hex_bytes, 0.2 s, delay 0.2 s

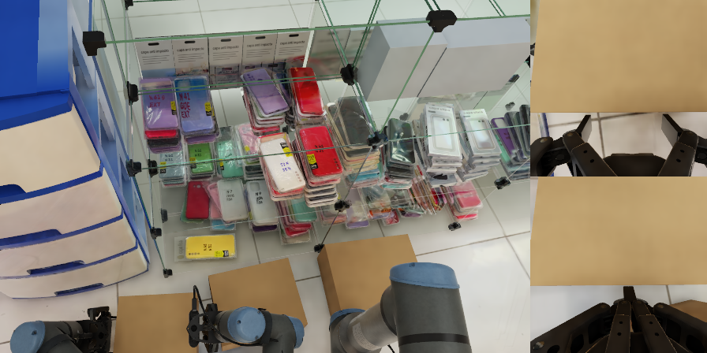R -68 1247 230, -38 91 13, -8 -17 98, 1. L -317 1259 210, 36 91 19, 7 18 -98, 88. Camera 1319, 8 86 51, 100 -9 0

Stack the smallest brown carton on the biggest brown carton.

8088017FE800800800FFE8048027F9800800800000
